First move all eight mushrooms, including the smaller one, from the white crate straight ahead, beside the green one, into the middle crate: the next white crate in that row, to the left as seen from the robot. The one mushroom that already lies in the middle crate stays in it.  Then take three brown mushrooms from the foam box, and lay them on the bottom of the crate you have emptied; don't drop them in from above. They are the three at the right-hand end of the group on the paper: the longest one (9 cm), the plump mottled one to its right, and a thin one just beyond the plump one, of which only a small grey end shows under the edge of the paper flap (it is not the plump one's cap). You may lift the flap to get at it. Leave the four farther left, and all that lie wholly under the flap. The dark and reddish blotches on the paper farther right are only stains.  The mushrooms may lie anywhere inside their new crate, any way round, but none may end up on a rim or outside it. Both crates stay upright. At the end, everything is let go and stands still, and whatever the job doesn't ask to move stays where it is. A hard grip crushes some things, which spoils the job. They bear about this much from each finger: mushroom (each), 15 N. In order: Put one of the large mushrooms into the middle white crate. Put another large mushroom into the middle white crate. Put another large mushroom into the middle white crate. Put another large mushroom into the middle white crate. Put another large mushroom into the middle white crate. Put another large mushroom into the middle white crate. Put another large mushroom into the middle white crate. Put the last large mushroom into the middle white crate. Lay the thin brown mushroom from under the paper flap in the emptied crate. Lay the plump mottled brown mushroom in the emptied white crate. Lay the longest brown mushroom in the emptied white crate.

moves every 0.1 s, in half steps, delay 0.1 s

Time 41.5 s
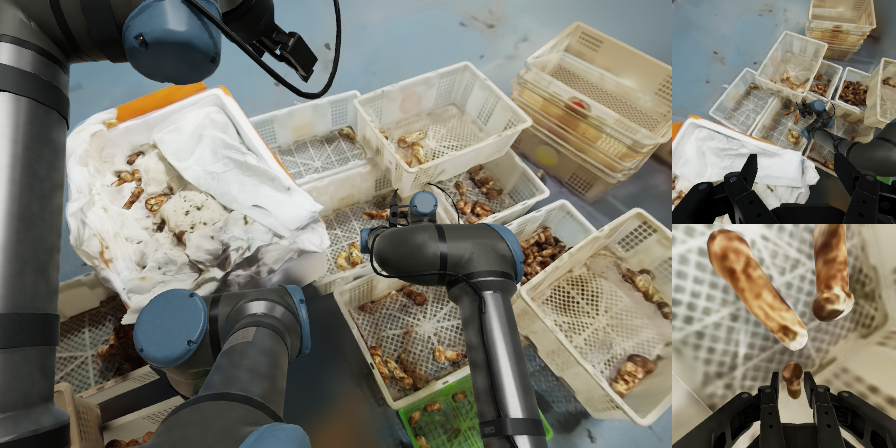C559 R566806434506595530509469595033 L480600385529588538580500439088

R496456490502502499500
R492412479503504501500
R486378478506508501500
R484378482506510501500
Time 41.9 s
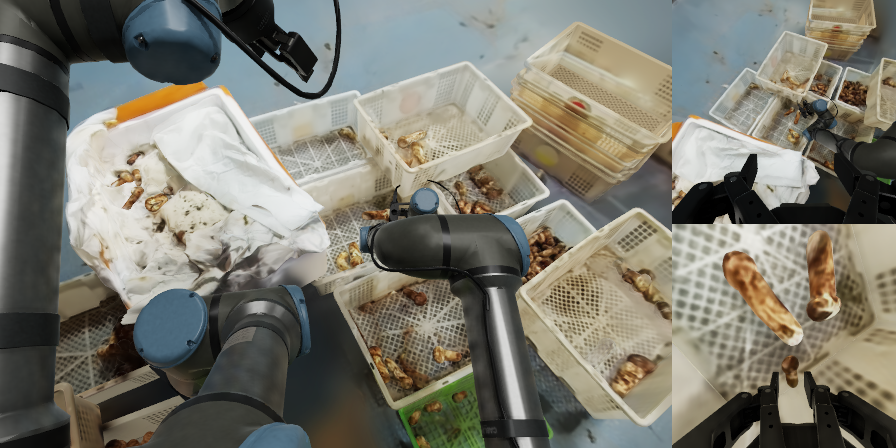C559 R565794431506595532512468594034 L480600385529588538580500439088

R481380484507512503527
R481378484507512503527
R479378485509512504526
R479378485509512504512
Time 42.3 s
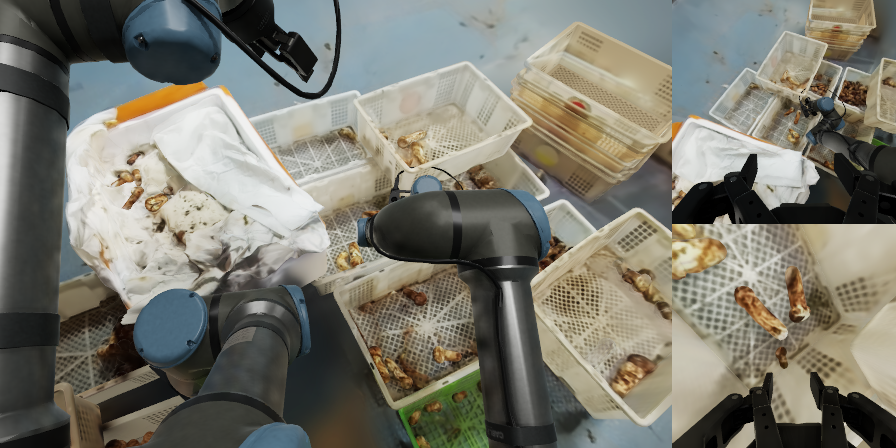C559 R562775428507594534519465592054 L480600385529588538580500439088

R478380488509514504500
R478380488508514505500
R478380488509516504500
R478380488510514505500
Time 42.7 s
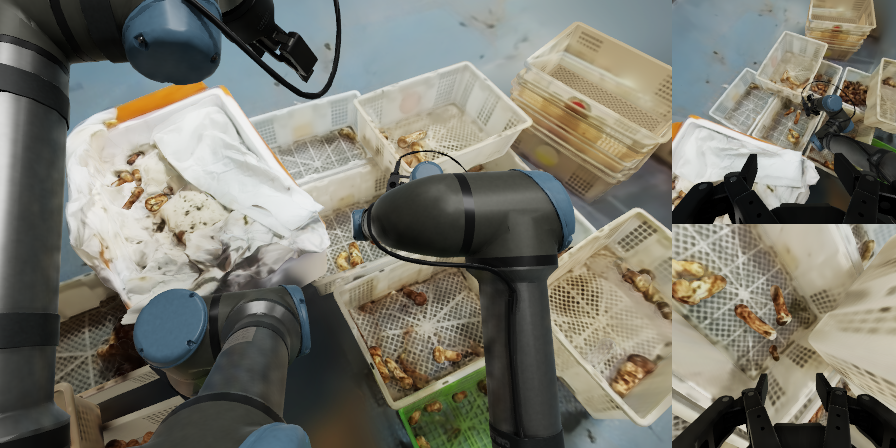C559 R558750425508592539529460587061 L480600385529588538580500439088

R486424492507510503500
R493466500
hold
hold
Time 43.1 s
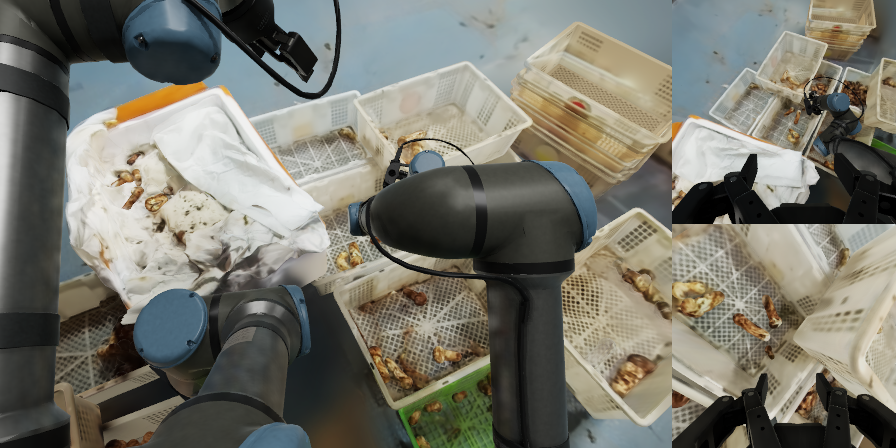C559 R556741424509591541533458585061 L480600385529588538580500439088

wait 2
R506522475497500502500
R523576408493504507500
R542636318485510514500
R552662246478516518500
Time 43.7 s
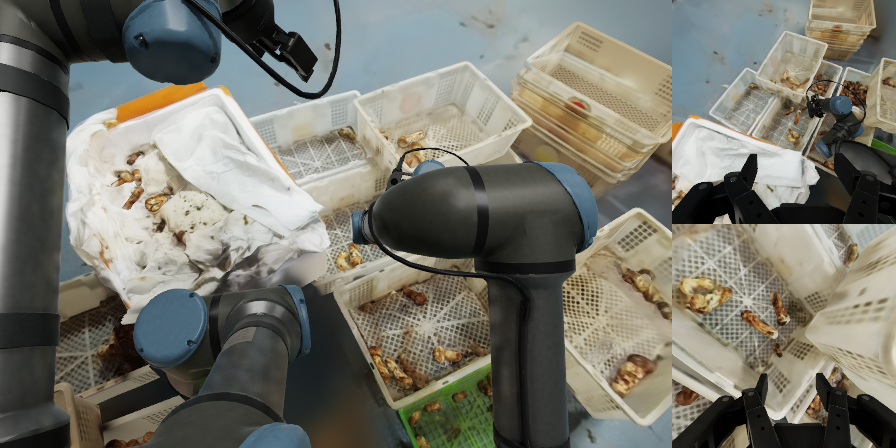C559 R558749414507592539535461585061 L480600385529588538580500439088

R532604325484512512500
R523582321486510511500
R515566323489510512500
R514562315487510513500
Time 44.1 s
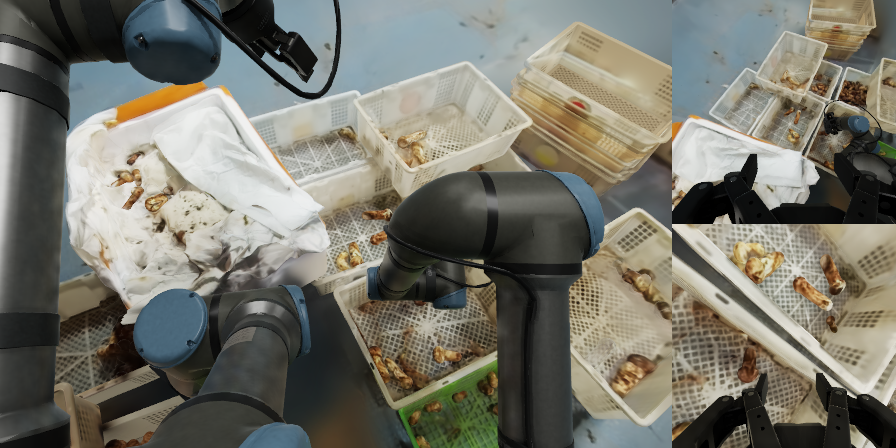C559 R565772372500596527546476585061 L480600385529588538580500439088

R506524419494506506500
R502504480
hold
hold
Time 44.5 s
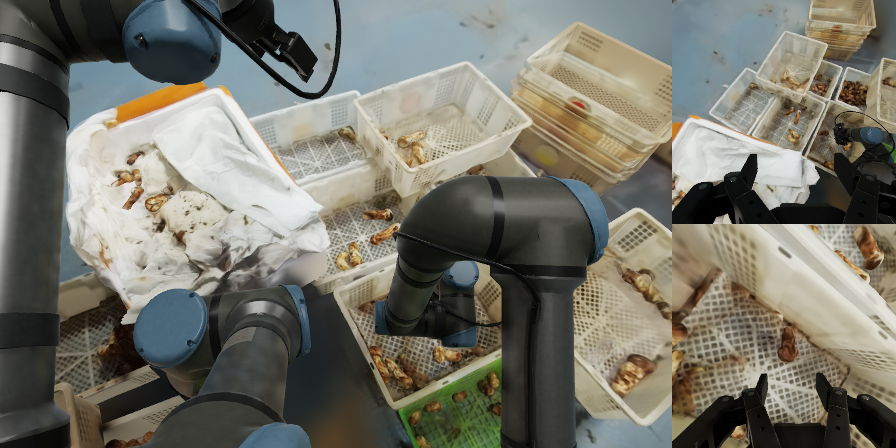C559 R565775362499597525549479585061 L480600385529588538580500439088

hold
R500540512
R497614530
R498646534
R497596518
